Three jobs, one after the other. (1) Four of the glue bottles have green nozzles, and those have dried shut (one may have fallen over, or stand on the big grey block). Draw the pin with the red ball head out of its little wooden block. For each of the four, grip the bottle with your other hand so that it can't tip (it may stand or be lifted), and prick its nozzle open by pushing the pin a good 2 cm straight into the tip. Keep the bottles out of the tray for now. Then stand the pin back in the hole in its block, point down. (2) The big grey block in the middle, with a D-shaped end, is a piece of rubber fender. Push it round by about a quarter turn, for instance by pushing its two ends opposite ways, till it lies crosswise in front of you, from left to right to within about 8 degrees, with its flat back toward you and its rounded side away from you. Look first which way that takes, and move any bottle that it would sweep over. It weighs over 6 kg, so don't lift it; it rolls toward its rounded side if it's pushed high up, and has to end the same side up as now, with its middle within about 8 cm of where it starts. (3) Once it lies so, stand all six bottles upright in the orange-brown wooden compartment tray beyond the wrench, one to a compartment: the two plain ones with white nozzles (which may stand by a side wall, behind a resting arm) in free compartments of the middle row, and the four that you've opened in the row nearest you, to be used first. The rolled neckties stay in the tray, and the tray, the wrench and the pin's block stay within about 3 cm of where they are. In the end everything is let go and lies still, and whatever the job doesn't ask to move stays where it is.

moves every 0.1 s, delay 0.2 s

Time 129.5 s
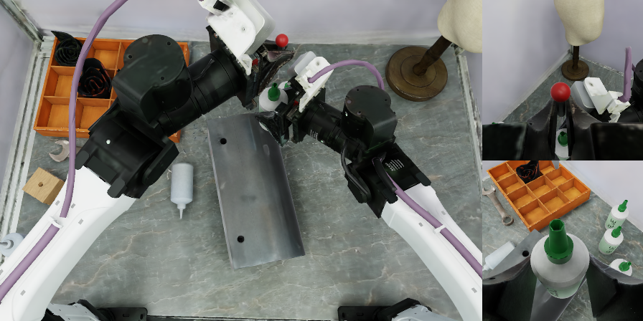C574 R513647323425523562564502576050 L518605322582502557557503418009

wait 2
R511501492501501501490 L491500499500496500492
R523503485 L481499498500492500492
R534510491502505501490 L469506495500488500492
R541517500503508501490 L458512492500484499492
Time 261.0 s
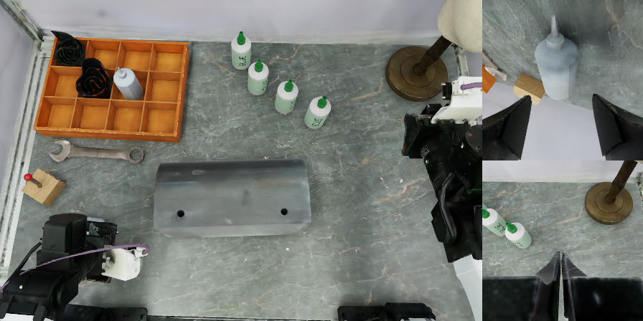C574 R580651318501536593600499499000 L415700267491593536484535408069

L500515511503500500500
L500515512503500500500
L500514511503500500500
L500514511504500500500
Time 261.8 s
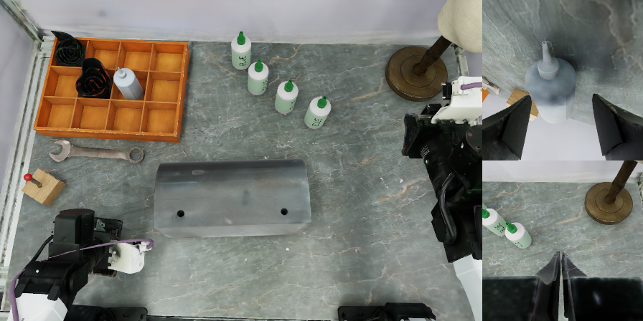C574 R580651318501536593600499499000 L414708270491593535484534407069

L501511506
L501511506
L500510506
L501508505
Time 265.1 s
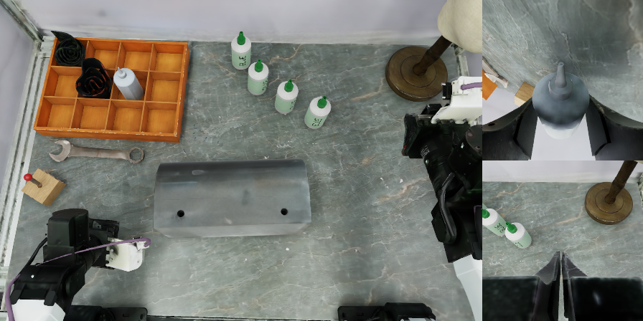C574 R580651318501536593600499499000 L414704272492591541485539409051

L497452499
L502448509505498494490
L508451518507495488490
L515466526508493482490
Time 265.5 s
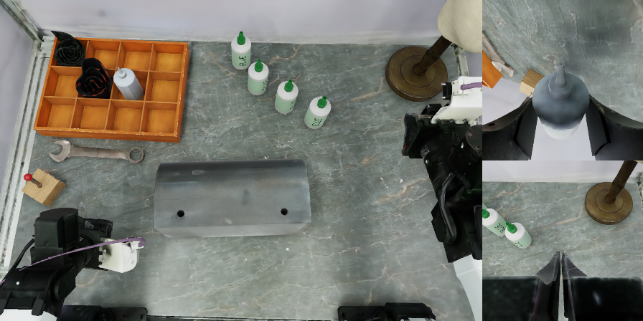C574 R580651318501536593600499499000 L413693272492590543486542410051

L519476532509491478490
L522484536510489475490
L523483542514488474490
L524477548518487473490
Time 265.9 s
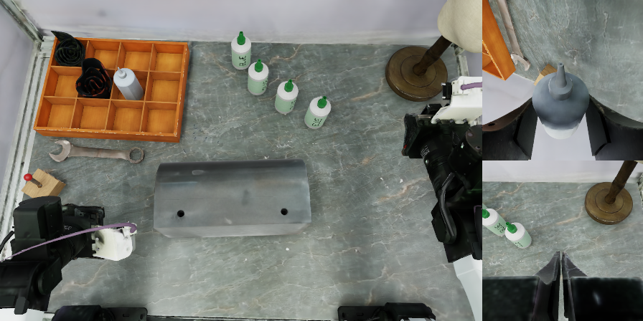C574 R580651318501536593600499499000 L417689277503590544499545410051

L524472552521487473490
L524470554521487472490
L524469555522488472490
L525468555522488472490
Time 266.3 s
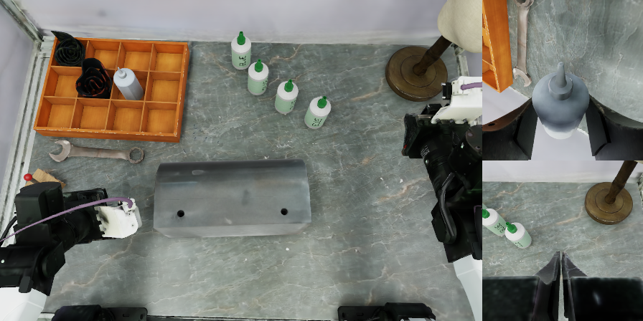C574 R580651318501536593600499499000 L422688286516583554521551416051

L525467554522489472490
L526467552521489472490
L526468550521490471490
L527468550521490471490
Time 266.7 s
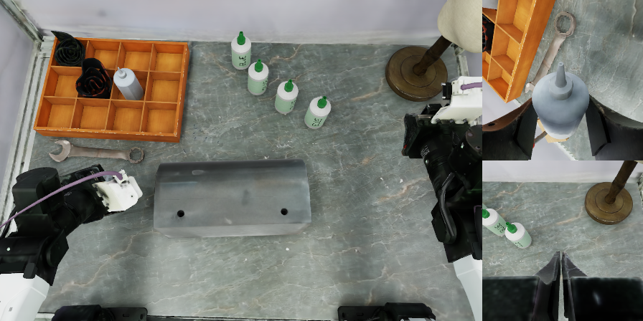C574 R580651318501536593600499499000 L427684298525570567543555428051

L529467551521491471490
L530464554521491471490
L531461556522491471490
L524463545519494477490
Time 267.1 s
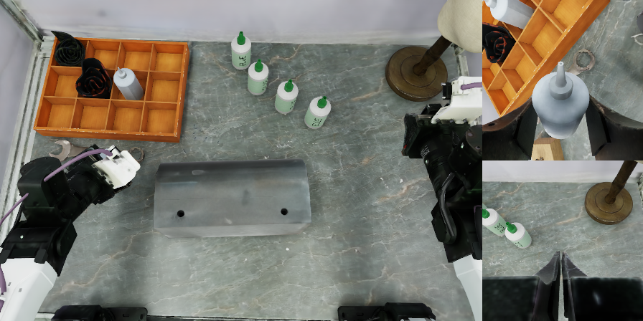C574 R580651318501536593600499499000 L433683309530555578563550440051

L522462545518493478490
L520461547518492479490
L519463546517493481490
L520460551517492481490
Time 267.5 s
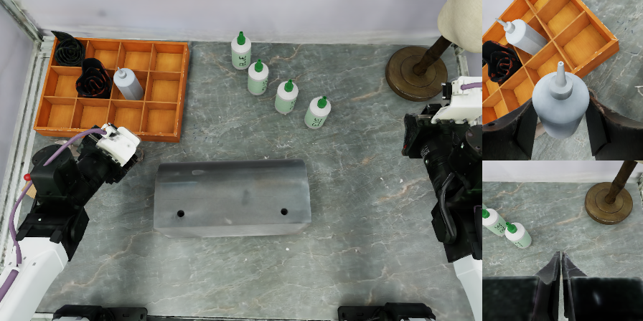C574 R580651318501536593600499499000 L438681320533543584576541449051

L518450557518491480490
L515446550519492484490
L515448547518493484490
L515452547517492484490
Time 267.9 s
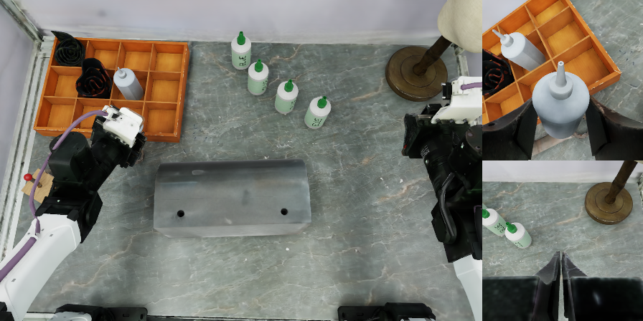C574 R580651318501536593600499499000 L442683329533538587583531455051

L518455555515491482490
L520457560515491480490
L516457547514493483490
L515459546515492483490
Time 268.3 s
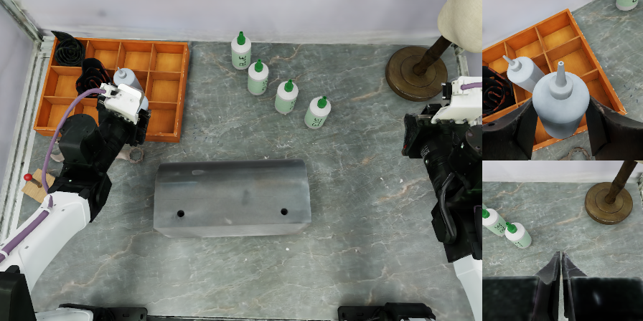C574 R580651318501536593600499499000 L446680342530530591590521463051

L516460548514492483490
L517461550515492483490
L517468547514493484490
L514472540514493485490
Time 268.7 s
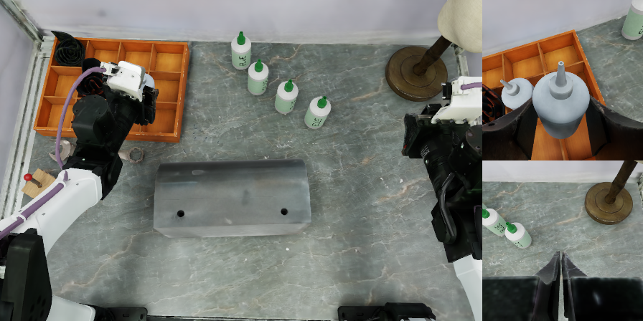C574 R580651318501536593600499499000 L449680351527525593594513470051

L512477532514495487490
L510479525514496490490
L508481518514498492490
L508481516514498494490
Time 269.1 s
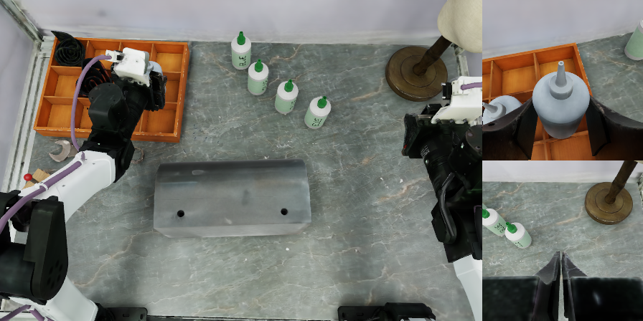C574 R580651318501536593600499499000 L451684360524523594597504475051

L508483514514499495490
L508487512513499495490
L508490510512500496490
L507492508511500496490
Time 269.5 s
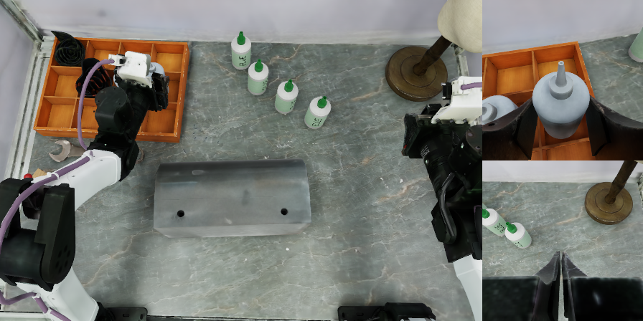C574 R580651318501536593600499499000 L452689362523520595597502477051

L507494507510500496490
L507495507510500496490
L507495506509500496490
L506494505508500497490
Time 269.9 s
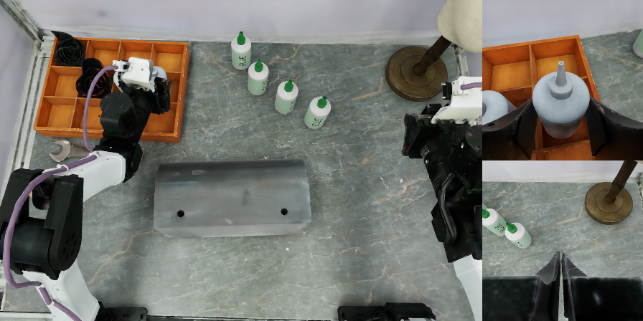C574 R580651318501536593600499499000 L452694362522519596597502477051

L506491505508500497490
L506488505508499497490
L506491505506499497490
L505494504505499498490
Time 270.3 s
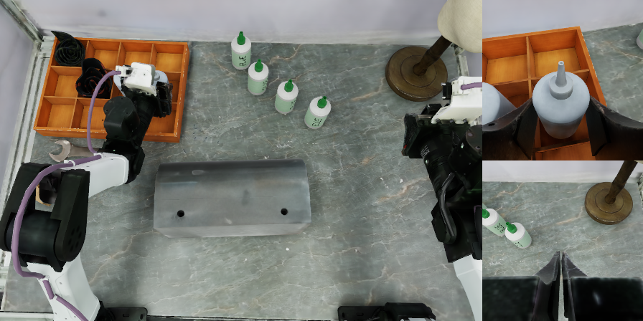C574 R580651318501536593600499499000 L452698362522519596597502477051

L506497503504500498490
L506500502503500498490
L506500502503500498490
L506500501
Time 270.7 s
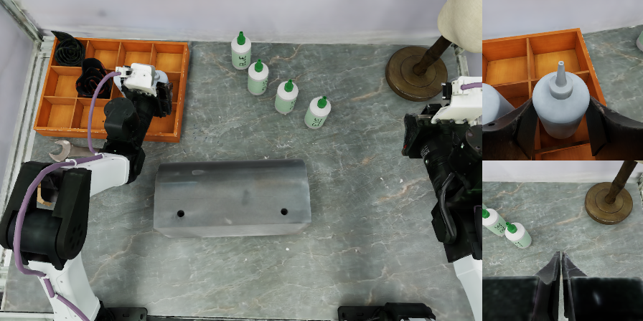C574 R580651318501536593600499499000 L452698362522517596597502477051

L506500501
L506500501
L506500501
L506500501
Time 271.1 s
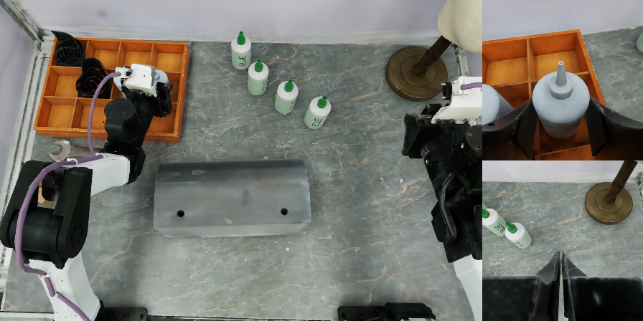C574 R580651318501536593600499499000 L452698363522517596597502477051

L505500501
L504500500
L502500500
hold
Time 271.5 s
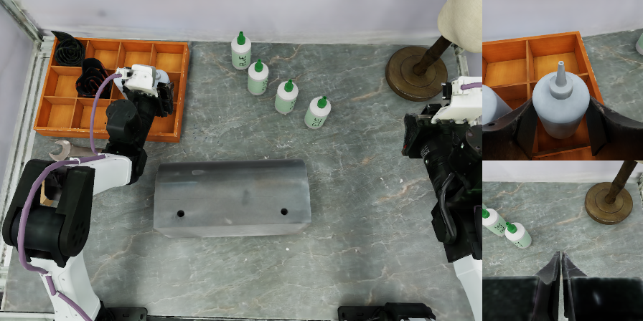C574 R580651318501536593600499499000 L453698363522515596597501478051

hold
hold
L501500500500500500514
L501500500500500500511
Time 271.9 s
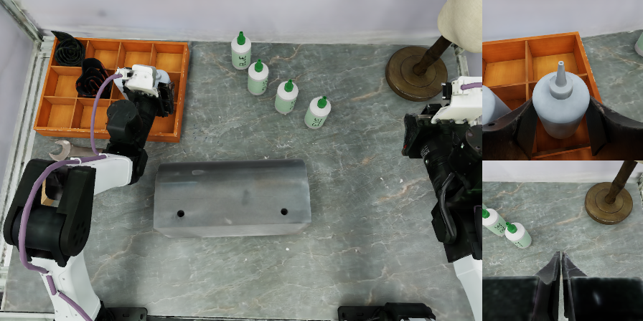C574 R580651318501536593600499499000 L453698363522515596598501478051

L501500500500500500510
hold
L498497501
L498497501
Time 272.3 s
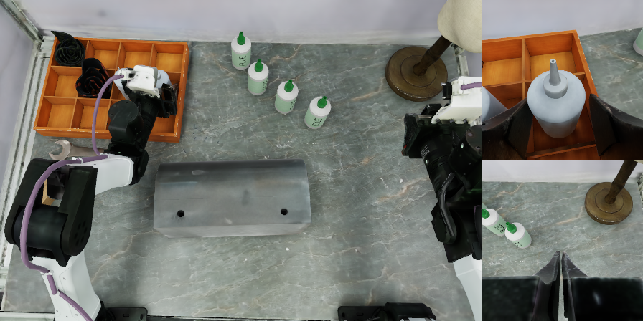C574 R580651318501536593600499499000 L454699363522515596597500477061

L495490491
L493482482
L491471471
L490454468
L496443467503501500513
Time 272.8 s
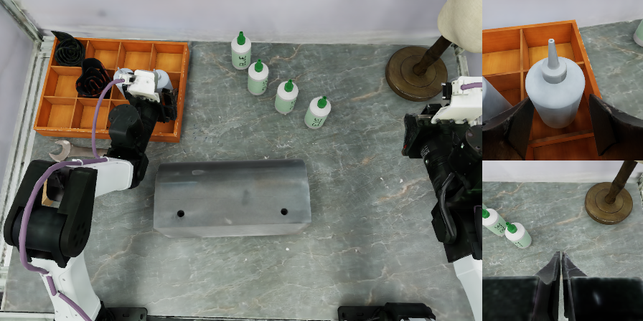C574 R580651318501536593600499499000 L453701359523518596597500477061

L503440465502501501513
L520457475498503502509
L535478483495505504500
L544498491491506505500
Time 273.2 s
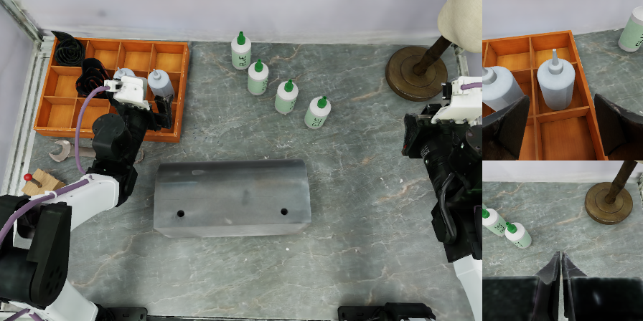C574 R580651318501536593600499499000 L453683348523515596597501476073

L544507497490505506500
L542503501491504506500
L541503503492503506500
L541508501491504506500
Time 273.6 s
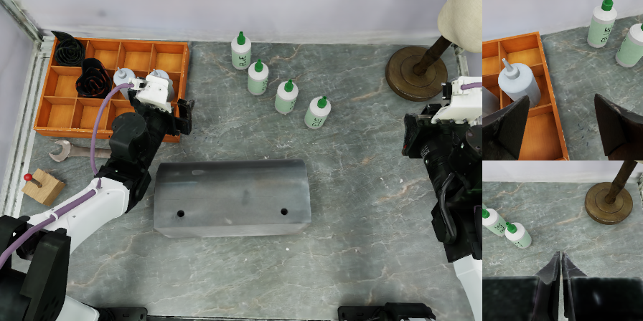C574 R580651318501536593600499499000 L469682345531523592595501468073

L542510499491504505500
L542510498491504505500
L542509498491504504500
L543508497491503503500
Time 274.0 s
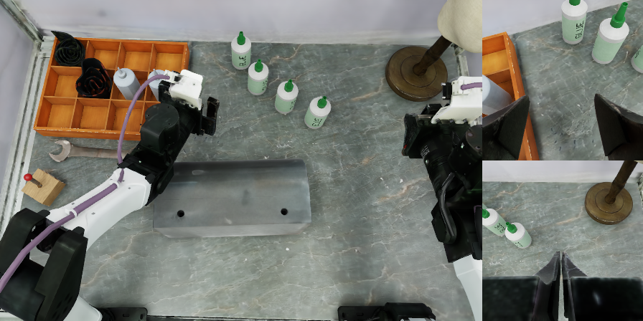C574 R580651318501536593600499499000 L483685344536532588592503461073

L542507496491503503500
L542509496491503503500
L542509497491503503500
L542510498492503503500
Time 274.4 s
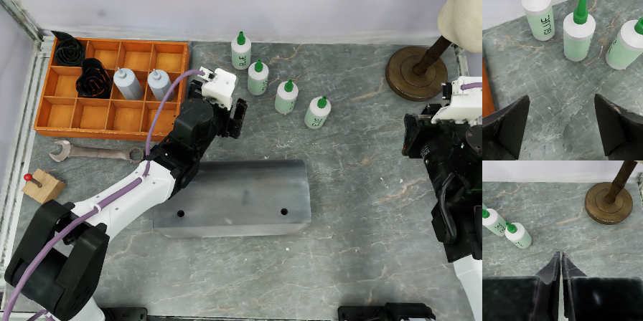C574 R580651318501536593600499499000 L496688343539539583590502456073

L540510502493503503500
L536509504494502503500
L531508506495502502500
L524505506496501502500
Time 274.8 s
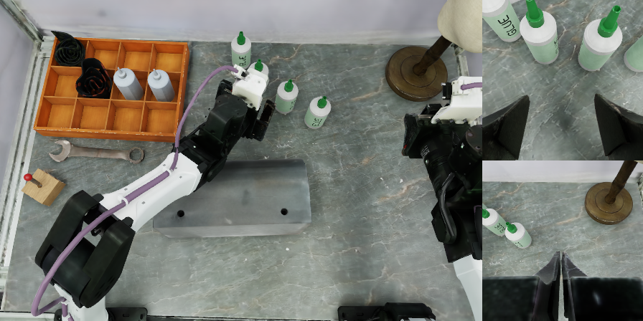C574 R580651318501536593600499499000 L512692342543546577587501451073

L516502504497500502500
L513500505
L512498505499500501500
L512498506
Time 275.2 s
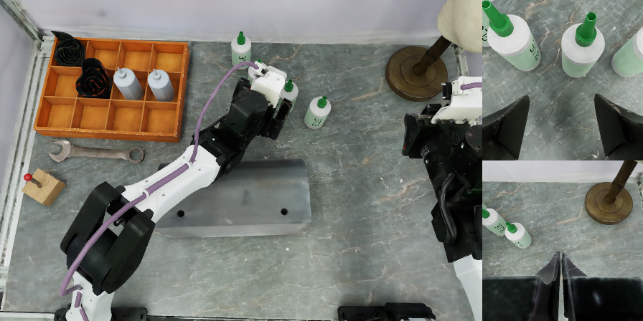C574 R580651318501536593600499499000 L518695343543550575586501450073

L511498505
L511497505499500501500
L511496505
L512495506
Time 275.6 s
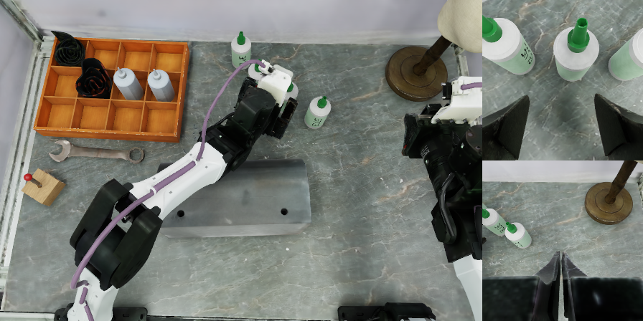C574 R580651318501536593600499499000 L521697344543552574586501449073

L508496504
L505496503
L503496502
L502494503
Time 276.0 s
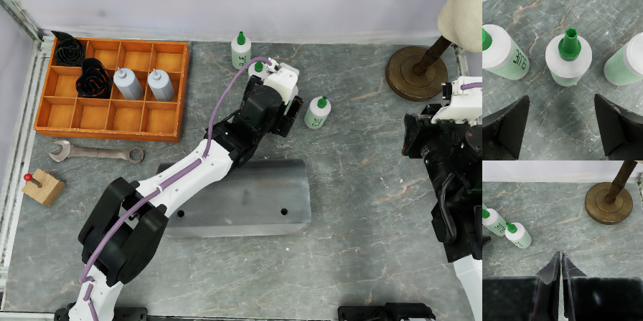C574 R580651318501536593600499499000 L523697345543552573586501449073

L503493504
L503493504
L503493503
L502496501
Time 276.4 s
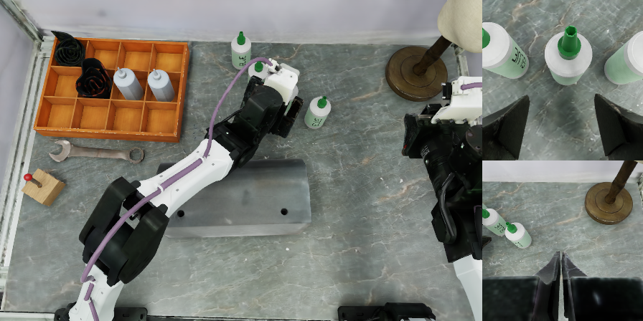C574 R580651318501536593600499499000 L524697345543552574586501449073

hold
hold
hold
hold
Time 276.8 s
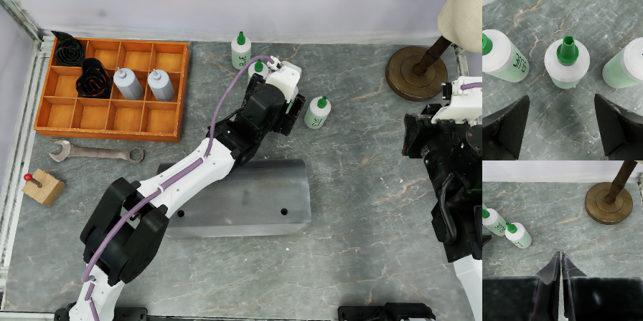C574 R580651318501536593600499499000 L524696345543552574586501449073

hold
L508505507
L516510513
L515510513
L512514511
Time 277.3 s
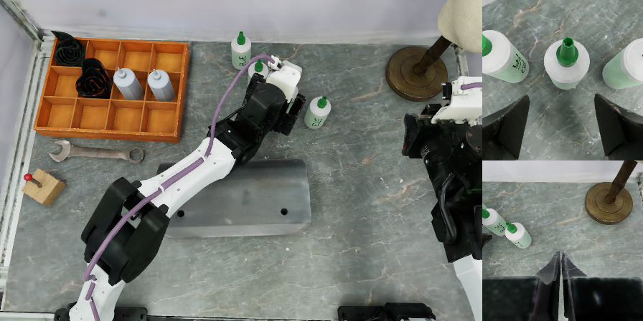C574 R580651318501536593600499499000 L526696348543551575586501450073

L507513509
L508509512
L507508512
L504509509
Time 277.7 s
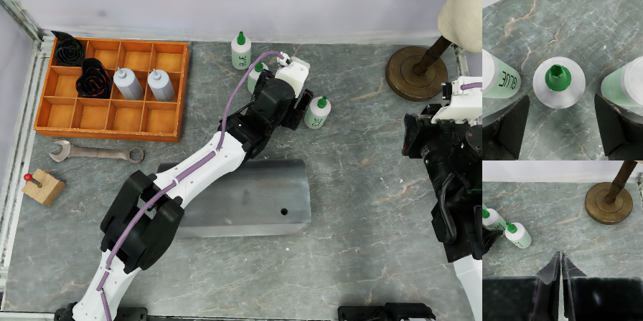C574 R580651318501536593600499499000 L530700352543551574586501449073

L501506506
L500505505
L500504506
L501504508
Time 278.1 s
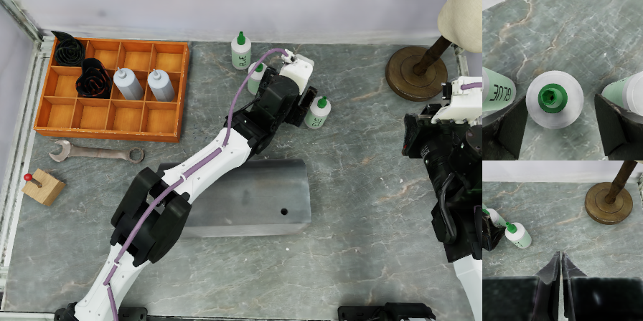C574 R580651318501536593600499499000 L532702353543552574586501449073

L500506509
L499507507
L497505505
L496503504
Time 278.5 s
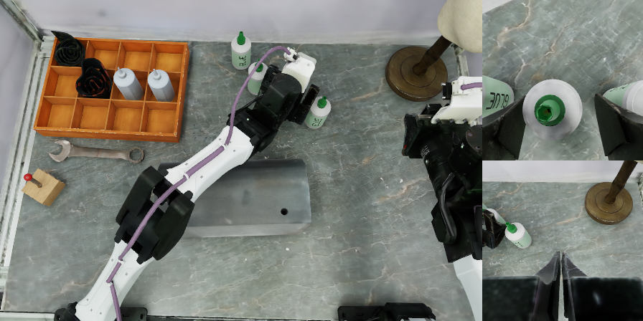C574 R580651318501536593600499499000 L534703355543551574586501449073

L496500504
L496499504
L496500504
L496502503
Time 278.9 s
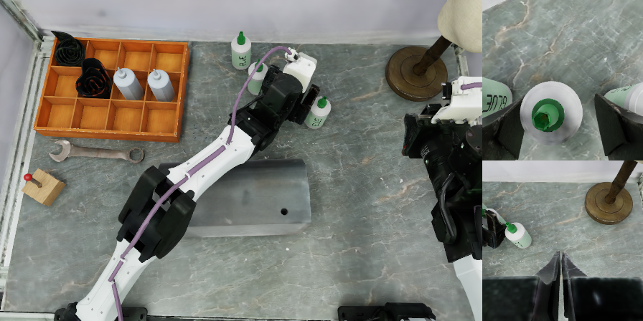C574 R580651318501536593600499499000 L534703356543552574586501449073

L496502503
L497501502
L498501501
hold
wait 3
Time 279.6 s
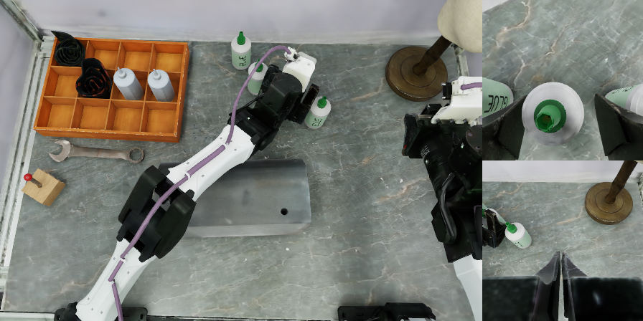C574 R580651318501536593600499499000 L534703356543552574586501450073

hold
hold
L500501499500501500460
L500501499500501500460
L500501499500501500460
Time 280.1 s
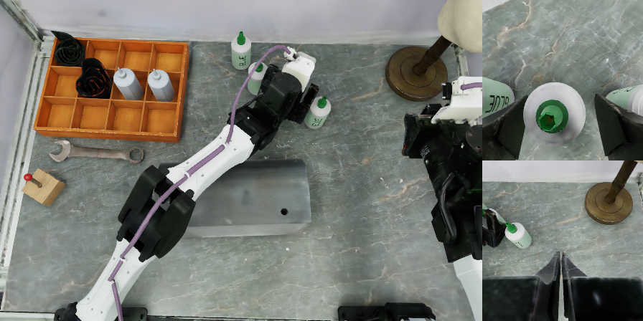C574 R580651318501536593600499499000 L533703356543552574586501450062

L500501499500500500460
L501501498500500500460
L500501499500500500460
L502480502502500498490
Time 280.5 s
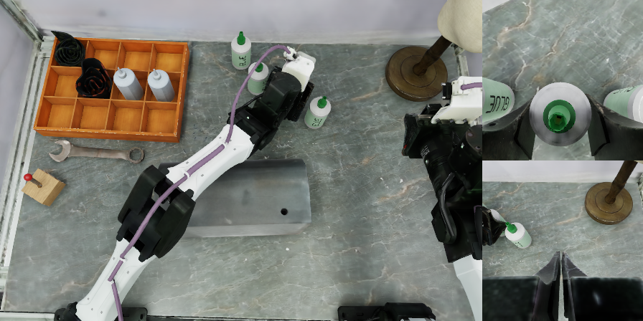C574 R580651318501536593600499499000 L533703356543552574586501449050

L503459505504500497490
L498439502504499496490
L491419501504497496490
L492420502505497495490
L496421504507497494490
L501426508510497492490
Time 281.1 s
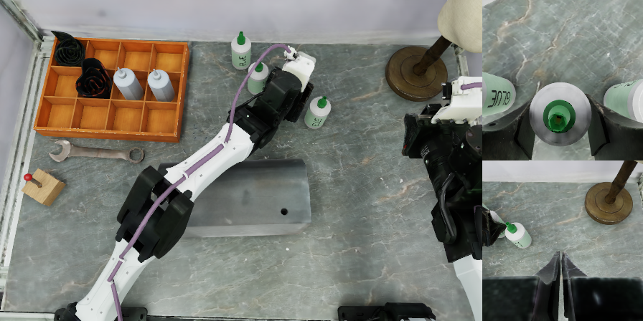C574 R580651318501536593600499499000 L532703354541556572586502449050

L489429505510494492490
L475430501509491493490
L476431501509491493490
L471426503511489492490
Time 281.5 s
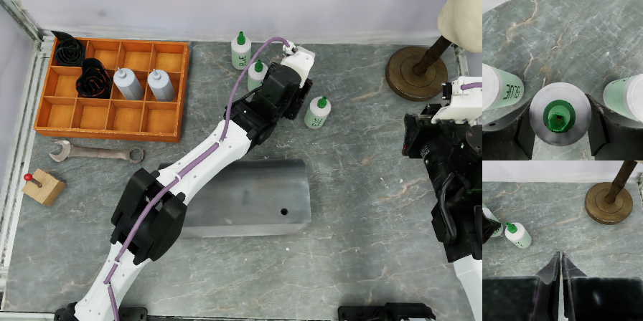C574 R580651318501536593600499499000 L530698353540557571586502450050

L481431508511491491490
L487443505510492492490
L481447504510490492490
L469451499509488493490
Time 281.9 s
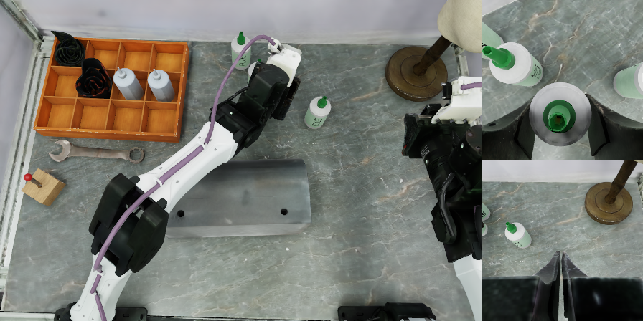C574 R580651318501536593600499499000 L521691351536557574589503455050

L457449497510485493490
L469441503512487491490
L468437509514486490490
L467439509515486490490
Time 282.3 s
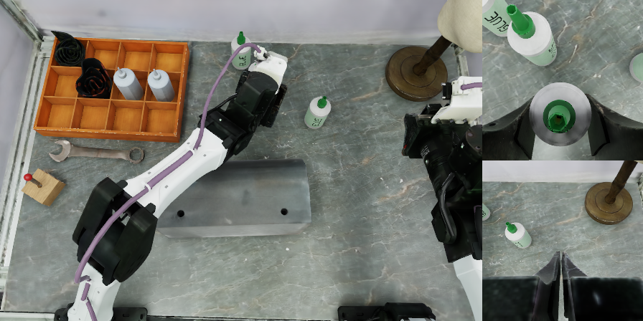C574 R580651318501536593600499499000 L512694347529561574592504460050

L458447503513485492490
L468451503512487492490
L466451506512486492490
L465451508513486492490
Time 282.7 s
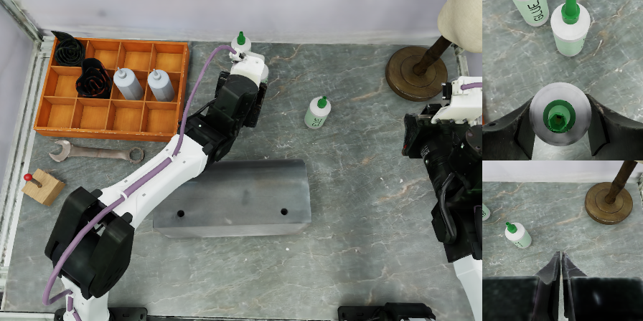C574 R580651318501536593600499499000 L499690345521559578595505471050

L457454505513485493490
L467454505512488493490
L465453508513487493490
L463454510514486493490
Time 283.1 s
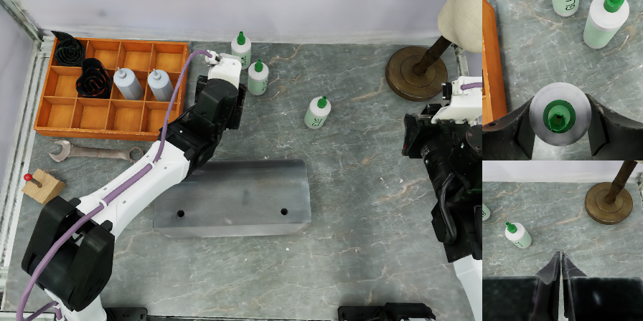C574 R580651318501536593600499499000 L488689343514558580598505480050

L456458507513485494490
L466459506513488495490
L463458509513487495490
L462458510514487495490
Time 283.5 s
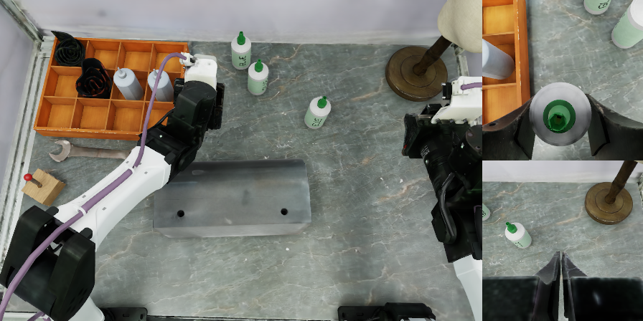C574 R580651318501536593600499499000 L478688343507557582599505488050

L455461510514486495490
L466461509513489495490
L463461510513488495490
L462460511514488496490
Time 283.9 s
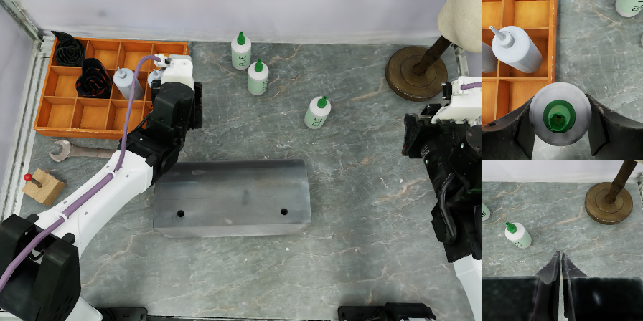C574 R580651318501536593600499499000 L465687343499555583600506498050

L456462510514487496490
L466462509513489497490
L463462510513488497490
L461462510513488497490
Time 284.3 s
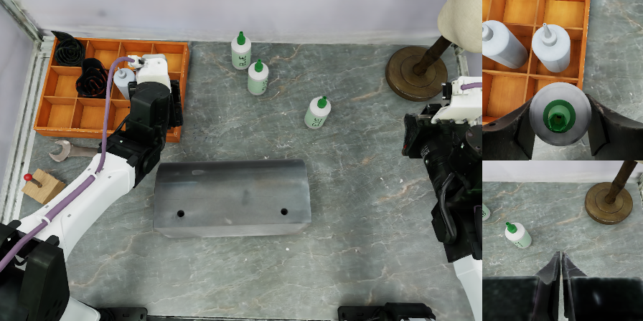C574 R580651318501536593600499499000 L453687343491554584600505507050

L454463509513487498490
L465463509513489498490
L462462510513488498490
L461462509513488498490
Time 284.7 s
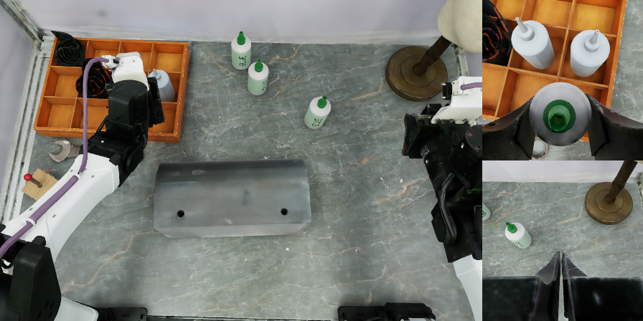C574 R580651318501536593600499499000 L443686344485553583599505515050

L456462508512488499490
L464463507512490499490
L461462508512489499490
L461463508512489499490
